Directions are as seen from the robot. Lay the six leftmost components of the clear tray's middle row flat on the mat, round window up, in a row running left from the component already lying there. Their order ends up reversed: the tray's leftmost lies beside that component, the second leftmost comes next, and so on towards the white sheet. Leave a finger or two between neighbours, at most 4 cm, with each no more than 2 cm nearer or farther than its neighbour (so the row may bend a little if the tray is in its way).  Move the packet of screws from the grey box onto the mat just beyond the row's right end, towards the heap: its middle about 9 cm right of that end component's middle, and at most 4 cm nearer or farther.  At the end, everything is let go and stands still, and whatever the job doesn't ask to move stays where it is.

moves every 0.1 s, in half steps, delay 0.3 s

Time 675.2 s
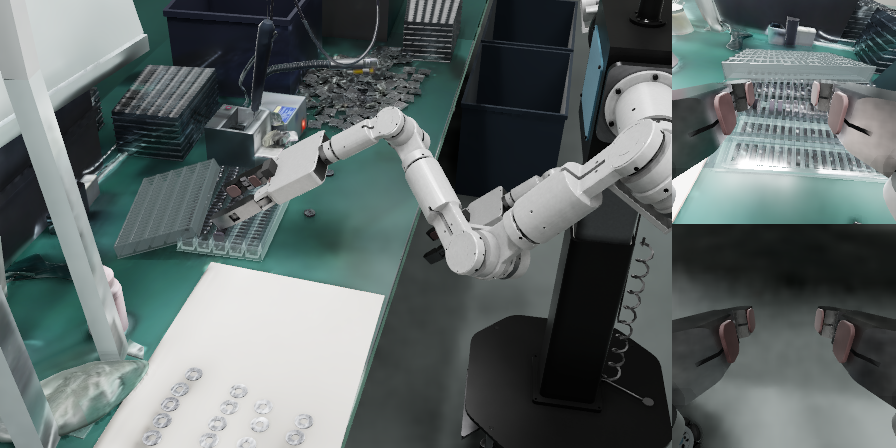C536 R576900771427567515519499598101e710772723 L438775644418556514514496599101e565747563 E500528

hold
L500504498
L500504498
L498504498
L496502499
hold
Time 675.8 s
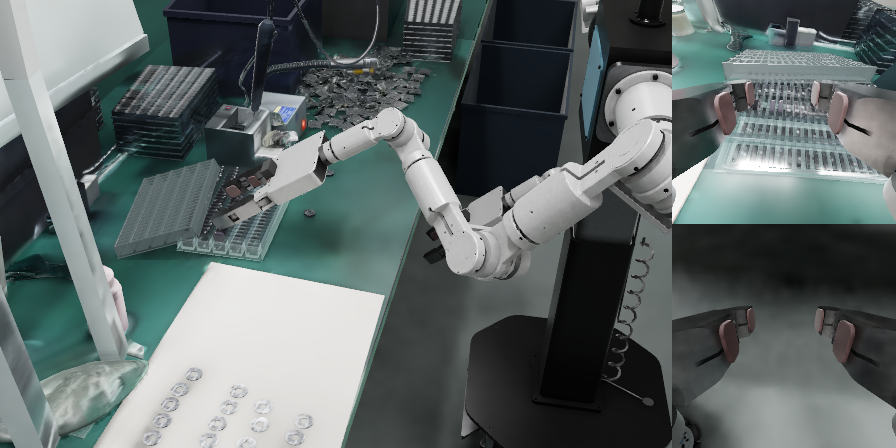C536 R576900771427567515519499598101e710772723 L438775644418556514514496599101e565747563 E500528

L498502500
L496502501
L496502501
hold
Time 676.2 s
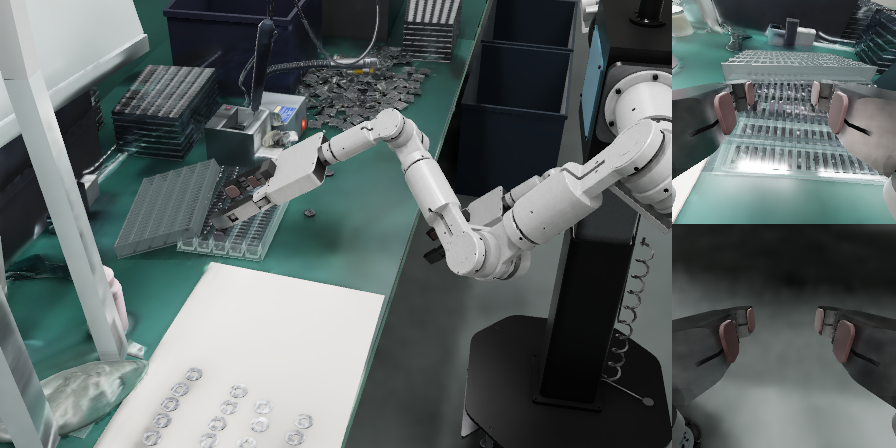C536 R576900771427567515519499598101e710772723 L437775644418556514514496599101e565747563 E500528

L498502500
L496504501
L496504501
hold
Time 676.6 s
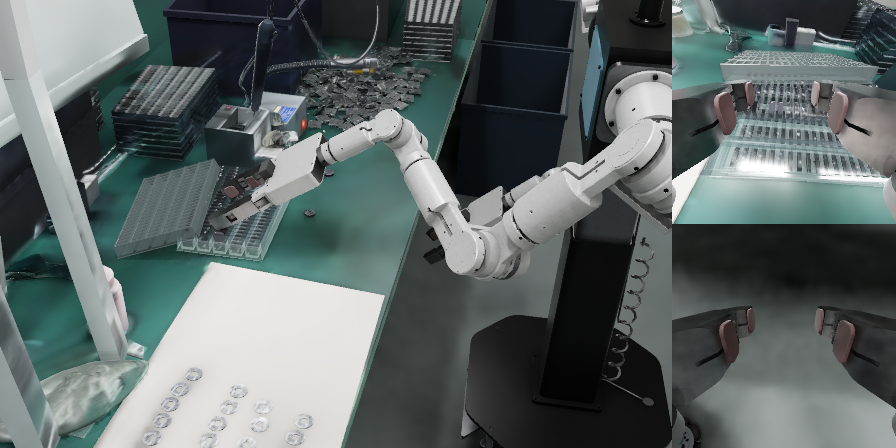C536 R576900771427567515519499598101e710772723 L436776644418555514515496599101e565747563 E500528

hold
L504500499
L506498499
hold
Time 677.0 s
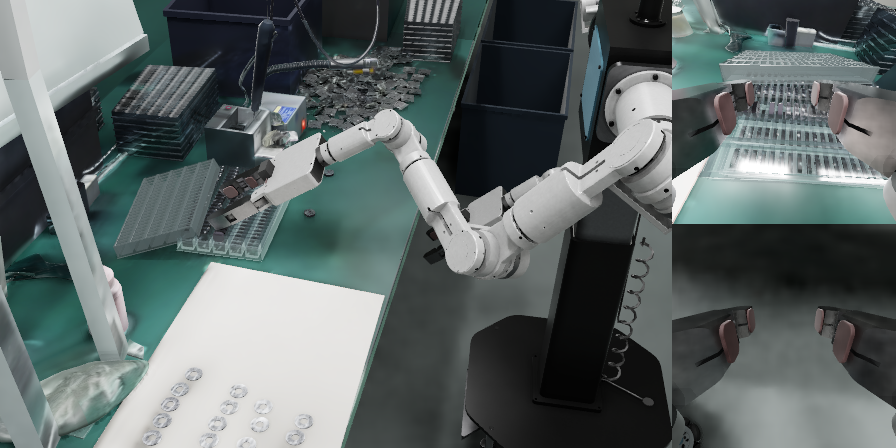C536 R576900771427567515519499598101e710772723 L436776644418555514514496599101e565747563 E500528

hold
L498502500
L496504501
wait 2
L502500500
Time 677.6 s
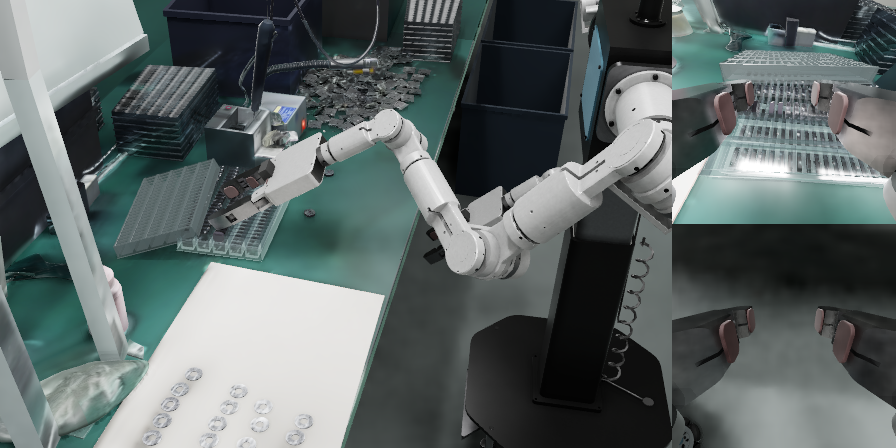C536 R576900771427567515519499598101e710772723 L436776644418556514514496599101e565747563 E500528

L504498499
hold
hold
L498502500
L496504501
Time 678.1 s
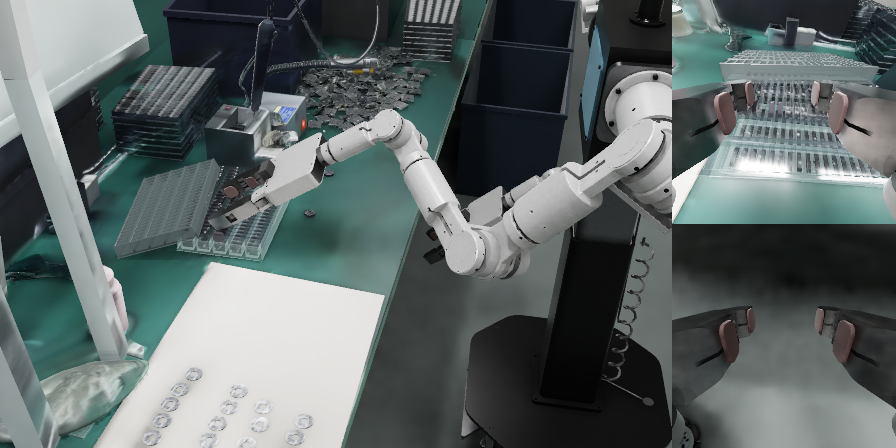C536 R576900771427567515519499598101e710772723 L437776644418556514514496599101e565747563 E500528

hold
hold
hold
L502498500
L504496499
